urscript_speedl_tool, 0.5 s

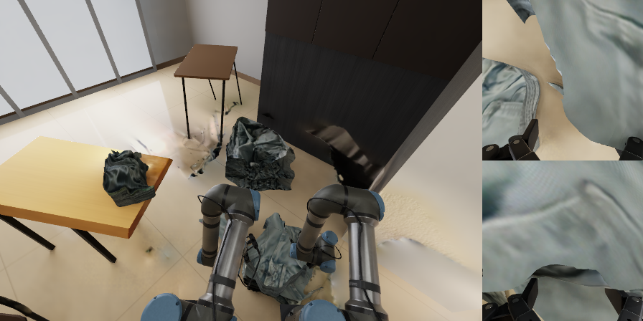R 419 1346 479, -26 96 2, -20 -7 98, 87. L 59 1334 510, 16 96 23, 43 14 -89, 87. Camera 1515, 2 72 70, 100 -3 0

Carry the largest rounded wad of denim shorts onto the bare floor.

speedl(in_tool([-0.027, -0.048, -0.008, -0.02, -0.02, 0.07]), a=5) # right
rq_move(0) # right
speedl(in_tool([0.030, 0.031, 0.005, -0.02, 0.01, 0.09]), a=5) # left
rq_move(0) # left
